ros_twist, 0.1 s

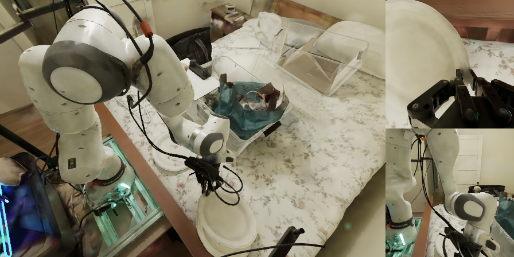R 265 -304 118, -44 -36 -82, -23 93 -28, 18. Camera 88 -426 901, 36 43 -83, 77 -64 0

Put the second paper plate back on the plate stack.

twist: {linear: {x: -0.004, y: -0.029, z: 0.002}, angular: {x: 0.02, y: 0.04, z: -0.01}}
gripper: {position: 0.000}
